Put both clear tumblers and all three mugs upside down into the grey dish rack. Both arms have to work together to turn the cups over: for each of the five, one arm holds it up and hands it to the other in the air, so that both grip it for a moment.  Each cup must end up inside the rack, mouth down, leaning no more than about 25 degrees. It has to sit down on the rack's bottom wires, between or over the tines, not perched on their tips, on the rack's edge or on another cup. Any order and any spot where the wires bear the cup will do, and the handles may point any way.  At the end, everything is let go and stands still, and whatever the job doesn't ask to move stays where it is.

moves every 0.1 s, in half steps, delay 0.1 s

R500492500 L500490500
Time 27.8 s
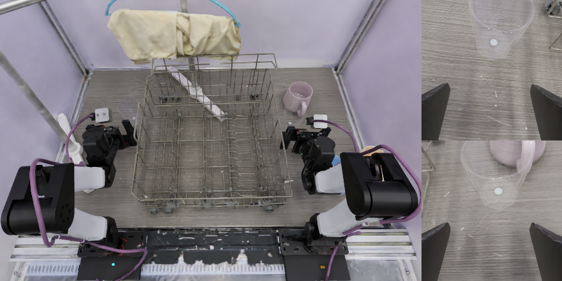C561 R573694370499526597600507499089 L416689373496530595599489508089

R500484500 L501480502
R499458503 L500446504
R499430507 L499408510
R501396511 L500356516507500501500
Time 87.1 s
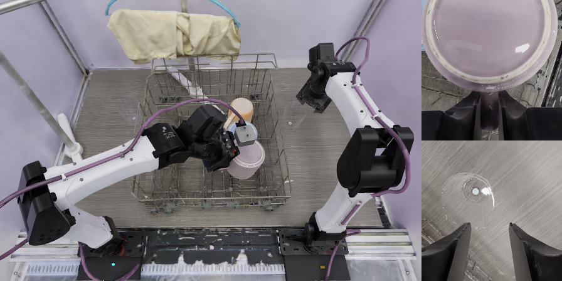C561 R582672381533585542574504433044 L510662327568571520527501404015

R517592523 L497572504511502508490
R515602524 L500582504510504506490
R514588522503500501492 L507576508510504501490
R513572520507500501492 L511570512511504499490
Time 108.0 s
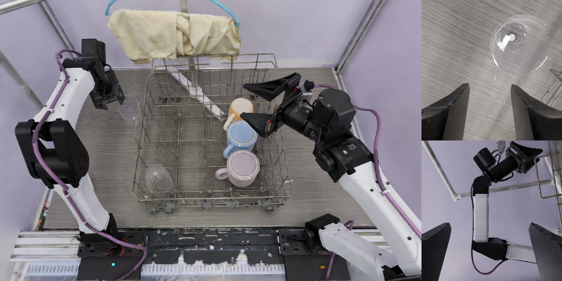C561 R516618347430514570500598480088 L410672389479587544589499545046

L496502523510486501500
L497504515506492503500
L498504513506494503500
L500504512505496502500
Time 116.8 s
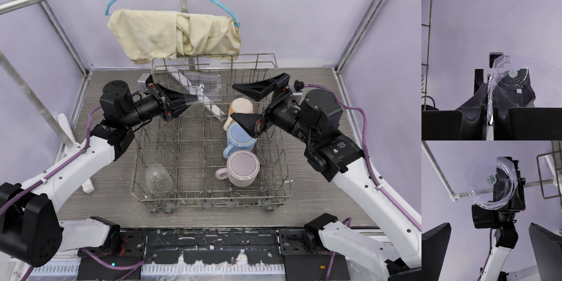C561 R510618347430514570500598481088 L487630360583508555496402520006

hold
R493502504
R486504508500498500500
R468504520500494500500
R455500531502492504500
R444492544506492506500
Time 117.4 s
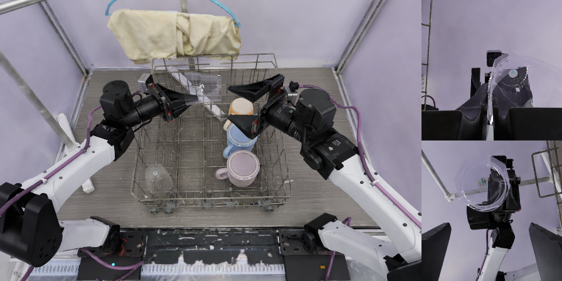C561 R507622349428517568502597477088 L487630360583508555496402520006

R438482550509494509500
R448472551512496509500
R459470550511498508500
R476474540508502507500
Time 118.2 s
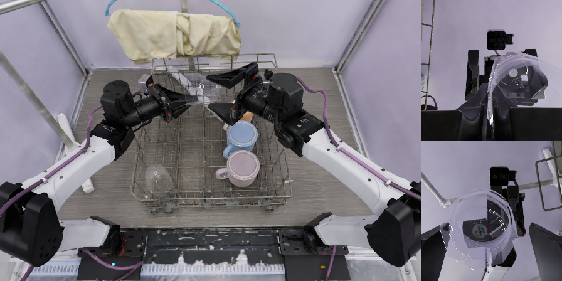C561 R495624360425517564502597477088 L487631360583509555497402521006

R501478506507502505500 L500496500
R501478506506502503500 L500496500
R501480506506502503500 L500496500
R501482506506502503500
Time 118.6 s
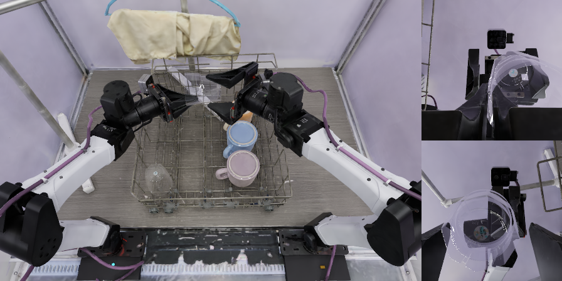C561 R495624360425515564501598478088 L487631360583509555497402521006

R502484504504502503460
R502490504503502501460
R501494502501502502460
R501496502500502500460
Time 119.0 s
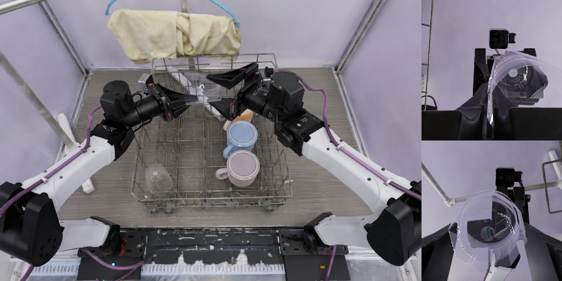C561 R494622361425513565500598480072 L487631360583509555497402520006

R501498502500502500460
R501496502500502500460
hold
hold
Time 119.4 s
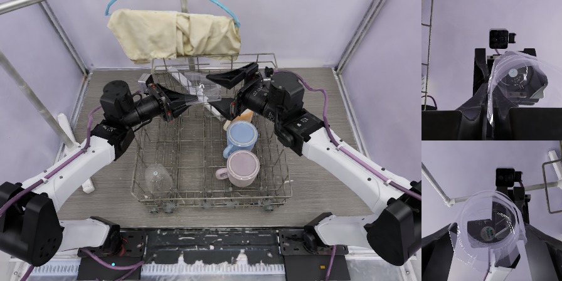C561 R494622361425513565500598480072 L487631360583508555496402520006

hold
hold
hold
L500502500499498503532
L500500500499498503532
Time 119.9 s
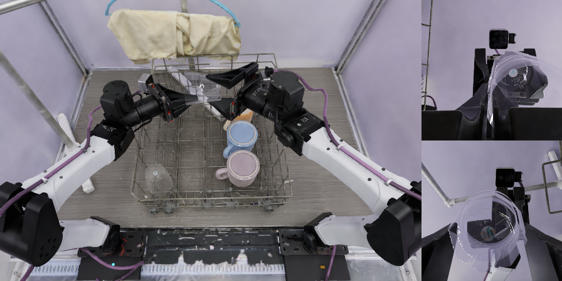C561 R494622361426514565501598480072 L487630360583508555496402521007

L500500500499500503528
R500500496
R498500492
R496500493
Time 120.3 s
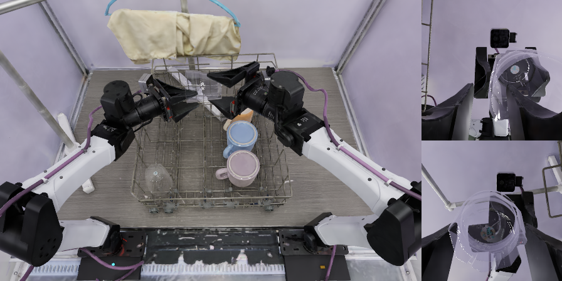C561 R495622362427514567500598480072 L487631360583509554497402520037

R497500495
R499500494 L488496502
R499500494 L479494503
R500500496 L451492502
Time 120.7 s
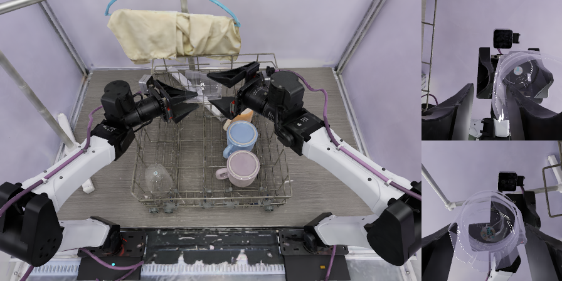C561 R495622362427514567500598480072 L487632360583510554498402522037

L427494504
R493500492503496494490 L397506504505498504500
R489496488507494487490 L382522501508496510500
R473492471518486470490 L368546497513492525500
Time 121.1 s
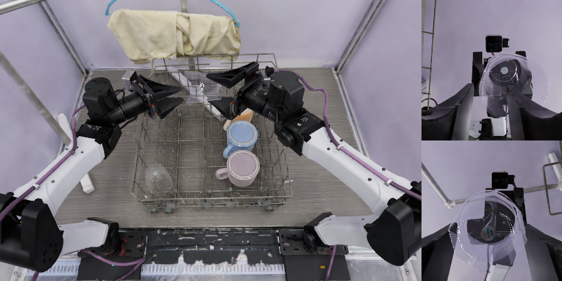C561 R495622361426514566501598480072 L474628363580508559497402517037

R458488457529478452490 L361568496517488536500
R448494442540468435490 L361582492521484550500
R449512439545462421490 L363588486523480558500
R454538445550458411490 L375586475521480568500
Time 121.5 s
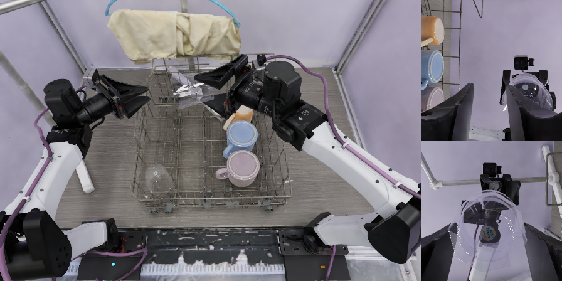C561 R489615355422516560514599492072 L453630365572511569509401506037

R460558451551456406490 L387576468519480576500
R463576461554452407490 L408564457515482585500
R465584469557448408490 L418550454511482594500
R464592483559442411490 L433532441505484605500
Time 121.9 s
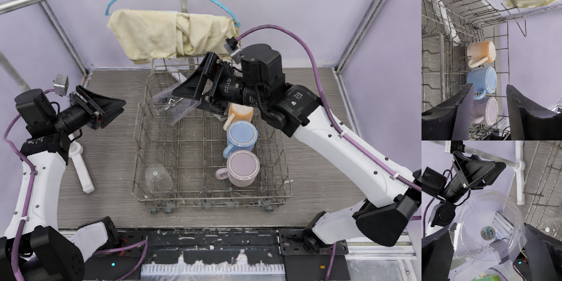C561 R478615346417532546548583528072 L433638361553525581547412497037

R461594492560438415490 L443524429497486611500
R455606504559434420490 L451518406486488612500
R450616509559428425490 L459516388480490613500
R444632519557424430490 L455514379475490605500
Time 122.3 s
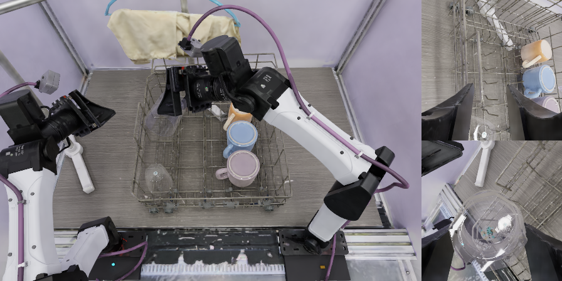C561 R469624346420549534558551563072 L427633350530540587585447495037

R441642525558422434490 L447512378475490596500
R444642523551424443490 L443518404475486575500
R449636519544428451490 L445522428476486556500
R468604508533442464490 L456528460479486537500
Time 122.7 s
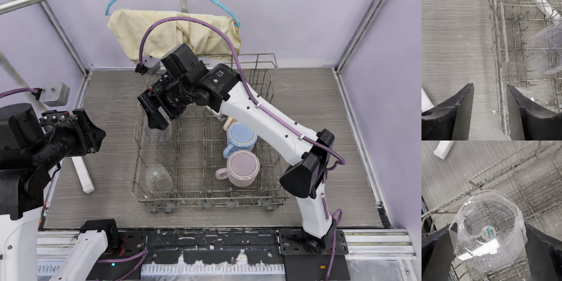C561 R457644352427564522542517589072 L425628332511549587599488495037

R483574502524454473490 L466530484482488521500
R499538494514470483490 L477522496488492511500
R502512492509480491490 L486514503491494505500
R505506488504486495490 L492512507495494503500
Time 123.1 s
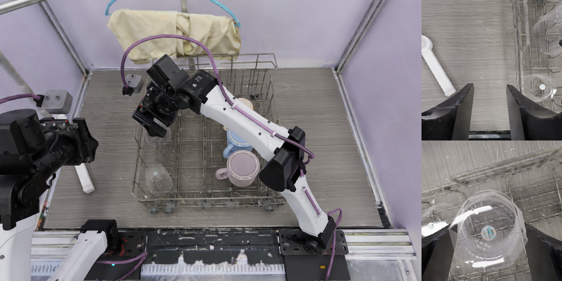C561 R453655354431571516526503596072 L421630328502555584600499498037

R507510487502490495490 L493510508496494500500
R507514487499492494490 L495508507496496500500
R507514487499492494490 L498508508
R507512487499494494490 L501508506
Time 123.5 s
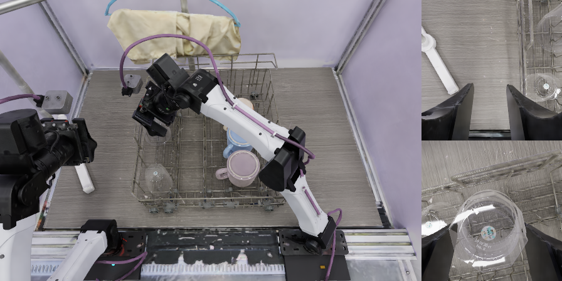C561 R453654354431570516523500597072 L420631328500556583600501500037

R507512487497496495490 L500504504
R506510490
R505508493
R504502498
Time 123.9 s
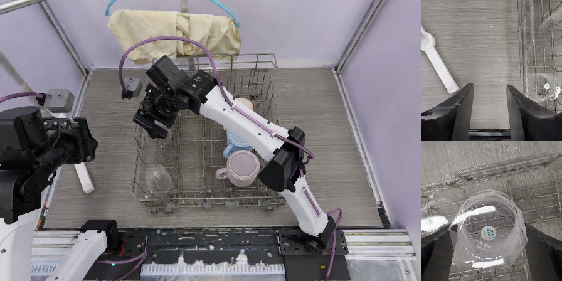C561 R453656353431571514520500598072 L420631329500557582600501500037

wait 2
R501496502
R501496502
R501496502
R501496502
R500496500
R499496503
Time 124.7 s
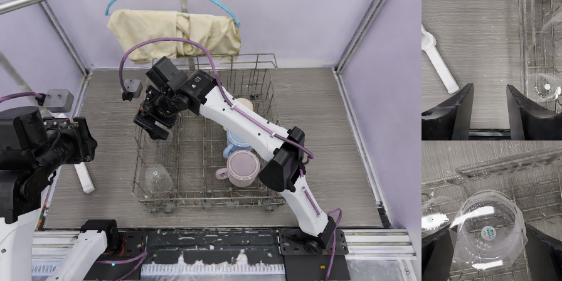C561 R454657353432573513520501598072 L419631329499557582600501500037

R499494503
R499492503
R499492503
R496496502
R492500502501498502490
R488510502
R485522501504496503490
R483542502
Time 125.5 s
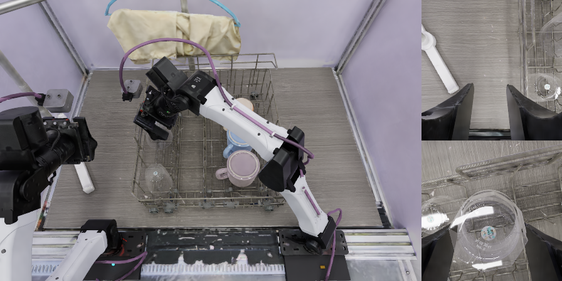C561 R453657353432573513520501598072 L419631329499557582600501500037

R484558500
R484558500505496504490
R481546503509496509490
R481544506511496512490
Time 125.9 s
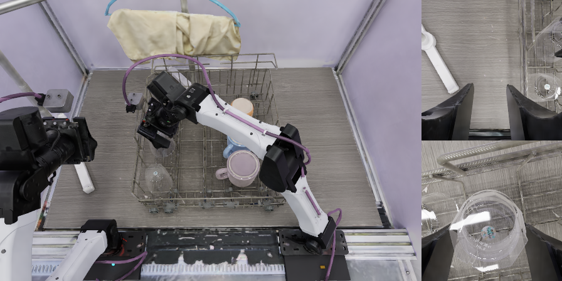C561 R454670352436576510520504598072 L419631329499557582600501500037

R481548506511496512490
R482548505511496512490
R482546505510498510490
R488534502507498508490
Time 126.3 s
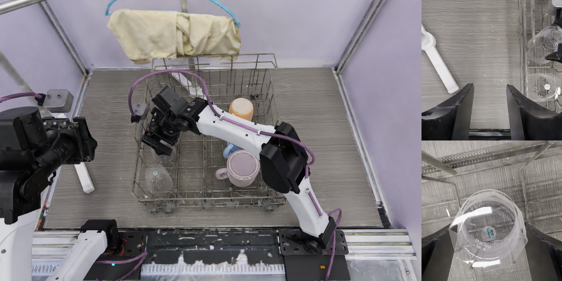C561 R453683352434574511519503598072 L419631329499557582600501500037

R488520502507498508490
R487506505508498507490
R489502504506498506490
R492500502505498504490
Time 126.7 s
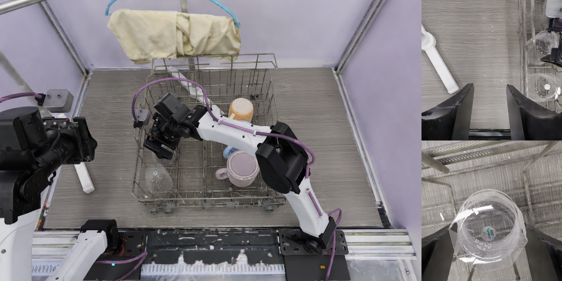C561 R452688352433573512519502598072 L419631329499557582600501500037

R496500500
R497500499
hold
hold
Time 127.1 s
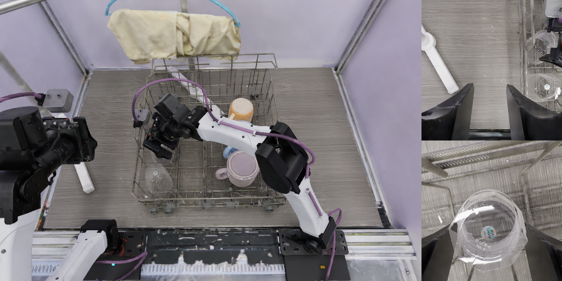C561 R451688353432572512519501598072 L419631329499557582600501500037

hold
R499500498502498499515
R499500498502498499515
R499500498502498499514
